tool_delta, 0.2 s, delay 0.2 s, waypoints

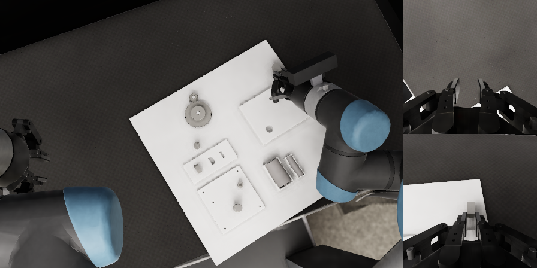R 187 794 304, -29 74 60, 90 0 43, 11. L -273 608 69, 0 100 0, 6 0 100, 28. Camera 833, 0 98 21, 100 0 0

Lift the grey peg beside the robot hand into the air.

R506469465525500472489 L500499500500500500501
